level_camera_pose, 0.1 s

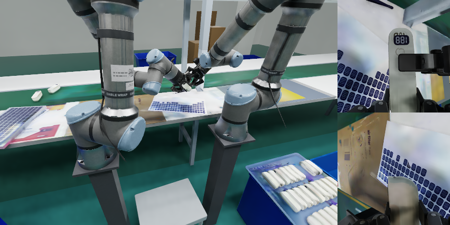R 108 374 924, -69 71 -17, 69 71 17, 39. L 110 373 877, 57 67 47, 69 -71 18, 34. Camera 511, 0 53 85, 100 0 0
R527594481431571483569571517039 L528593469557567547569429518034

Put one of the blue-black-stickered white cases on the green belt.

R527594481431571482568571517006 L528593469557567547569429518000
